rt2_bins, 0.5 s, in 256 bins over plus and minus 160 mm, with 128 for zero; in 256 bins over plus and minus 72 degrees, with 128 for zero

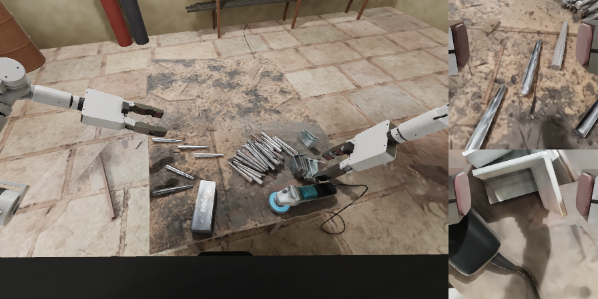R 498 -427 87, 20 31 -93, 85 -53 0, 101. L 658 272 196, 24 -78 -57, -96 -29 -1, 102. Base. Camera 65 2 812, 59 0 -81, -1 -100 0

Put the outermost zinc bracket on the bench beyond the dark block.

0 129 128 125 128 128 128 0 128 128 128 128 128 128 0 128 128 128
